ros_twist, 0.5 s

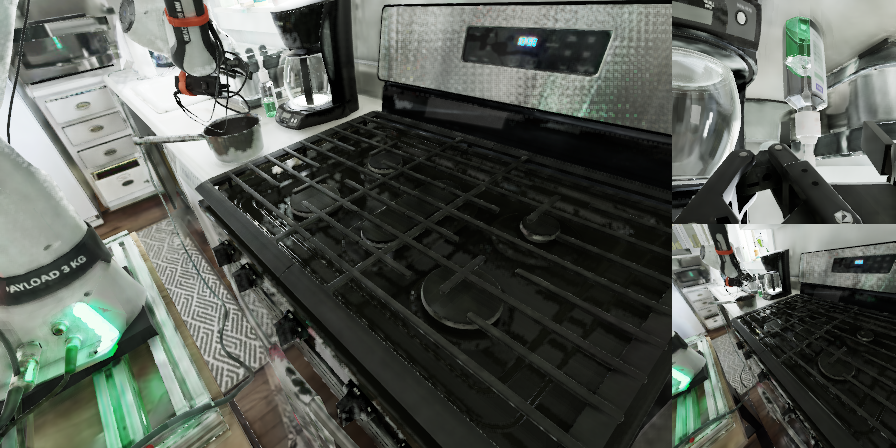R 529 495 153, 74 37 -56, -44 90 1, 56. Camera 114 -512 377, 44 67 -60, 78 -62 -13

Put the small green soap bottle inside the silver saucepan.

twist: {linear: {x: 0.001, y: -0.001, z: -0.002}, angular: {x: 0.00, y: 0.00, z: 0.01}}
gripper: {position: 0.056}
